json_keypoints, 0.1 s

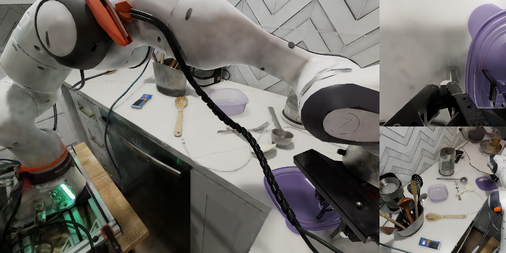R 404 -649 15, 0 0 -100, 53 84 0, 31. Camera 48 -600 413, 55 61 -58, 74 -67 0
{"arm": {"points": [404.7, -649.0, 135.2, 390.7, -670.6, 15.3, 417.8, -627.8, 15.1]}}

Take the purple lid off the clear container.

{"arm": {"points": [404.3, -645.7, 138.7, 391.1, -666.6, 18.7, 417.8, -624.5, 18.7]}}
